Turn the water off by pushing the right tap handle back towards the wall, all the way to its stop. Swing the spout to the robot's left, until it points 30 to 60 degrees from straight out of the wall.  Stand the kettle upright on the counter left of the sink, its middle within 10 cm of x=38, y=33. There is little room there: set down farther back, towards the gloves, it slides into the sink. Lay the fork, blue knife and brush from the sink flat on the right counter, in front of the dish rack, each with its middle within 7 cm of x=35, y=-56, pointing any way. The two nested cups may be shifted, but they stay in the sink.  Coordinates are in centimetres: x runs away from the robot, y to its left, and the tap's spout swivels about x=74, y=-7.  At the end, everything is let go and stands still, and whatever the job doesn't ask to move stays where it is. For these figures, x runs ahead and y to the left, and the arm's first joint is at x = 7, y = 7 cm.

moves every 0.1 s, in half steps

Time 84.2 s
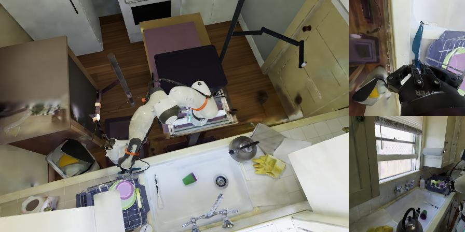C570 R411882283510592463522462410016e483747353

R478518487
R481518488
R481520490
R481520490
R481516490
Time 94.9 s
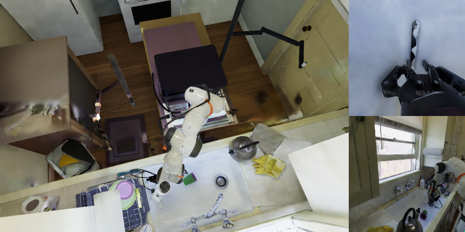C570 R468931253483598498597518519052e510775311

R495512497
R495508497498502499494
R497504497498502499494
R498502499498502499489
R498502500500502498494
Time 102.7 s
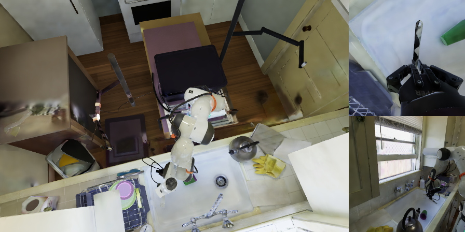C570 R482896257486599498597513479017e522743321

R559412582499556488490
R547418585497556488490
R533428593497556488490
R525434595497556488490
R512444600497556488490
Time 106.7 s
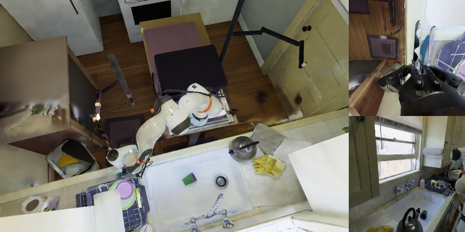C570 R411879292500600495521496402017e496743338

R486524491
R490524492499496496490
R497518495499496496490
R499516494497496497490
R501516496497496497490
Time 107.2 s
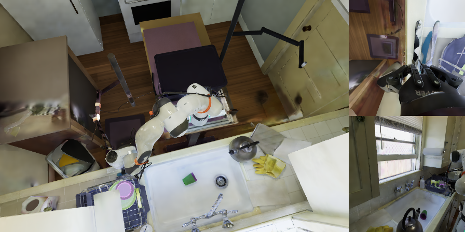C570 R409883292500600496522497402017e494747336

R501518496497496497490
R501518494497496497490
R501514494497496497490
R501510494495496497490
R501504494495498497490
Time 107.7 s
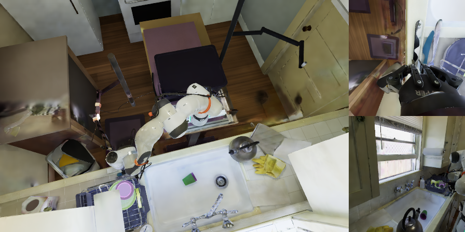C570 R409885292500600497522497403017e493749336

R501502494495498497490
R502500493495498497515
R503502495495498497515
R503502495495498497515
R505502495495498497507
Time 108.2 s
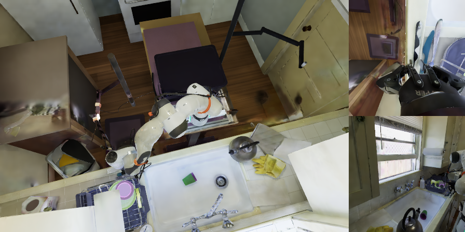C570 R408885292500600496523496403032e493749336

R505502495
R503502495
R503500497
hold
hold
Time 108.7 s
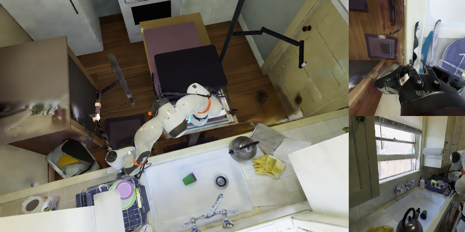C570 R409885291501600495523495403032e493749337

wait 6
R500486502
R501472504
R508454508
R515438513
R546444522
R576456533
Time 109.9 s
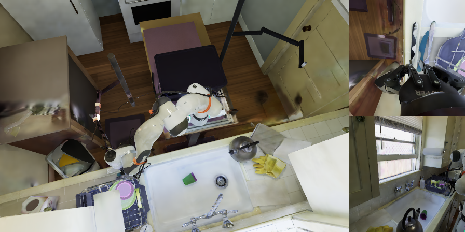C570 R409880290501600493523493403032e494745338

R604472539
R617482540
R615484540
R615484540
R615482540
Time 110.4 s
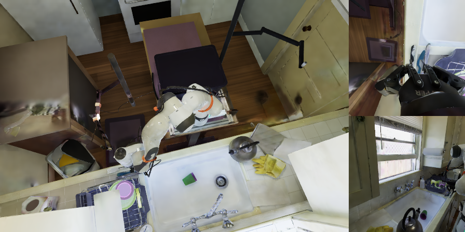C570 R426879294503600495525494403032e502737340

R614480538
R588478532
R589476528501506504500
R592474525501506504500
R603472525499506504500
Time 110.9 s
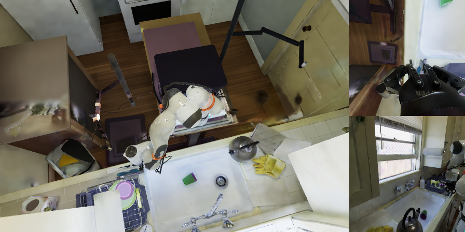C570 R442878297503600495525495403032e509730342

R582474523
R585470521
R587468520
R591468517
R574472515
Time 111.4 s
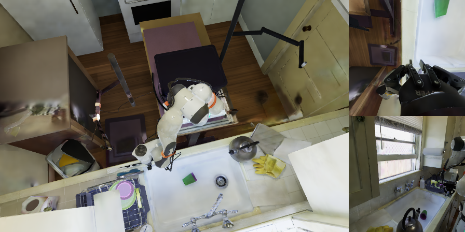C570 R456875298503600495525495403032e516724345

R568472517
R558474517
R552476518
R547478517
R539480517
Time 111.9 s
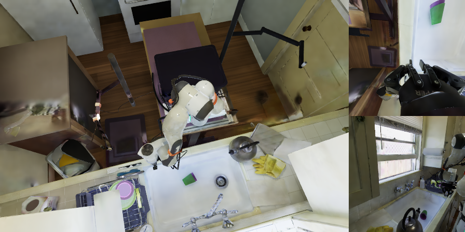C570 R465873298503600494524494403032e521721348

R533480517
R529482518
R527482518
R527484518
R527484516
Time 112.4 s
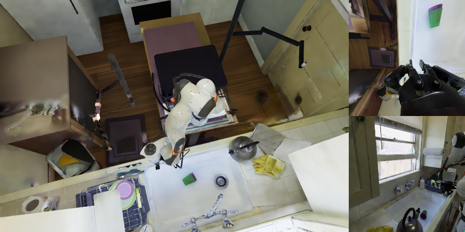C570 R469872298503600494524494403032e523719350

R520486516
R514486515
R510488516
R508490517
R508490517
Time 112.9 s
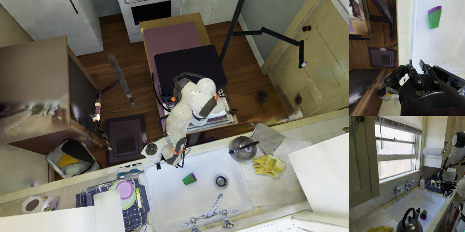C570 R470871298503600494524494403032e524719350

R508490515
R509490512
R508492506
R503494503
hold
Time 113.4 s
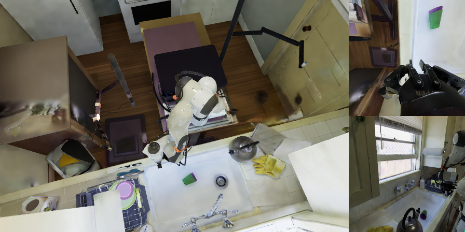C570 R471870300501600495523495403032e525717352

hold
R496502499
R498504499
R498504499
R498504499
R498504499
R498504499
R498504499
R498504499
R498504499
R498504499
hold
R497502497
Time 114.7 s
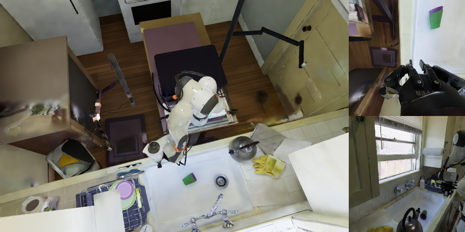C570 R471870300501600495523495403032e525717353

R497500497
R497500497
hold
hold
hold
hold
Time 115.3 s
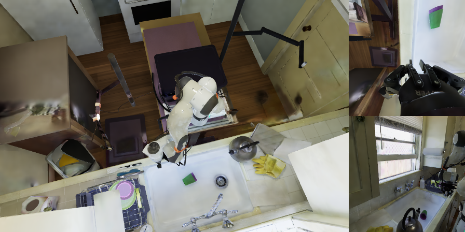C570 R471870300501600495523495403032e525717352

done
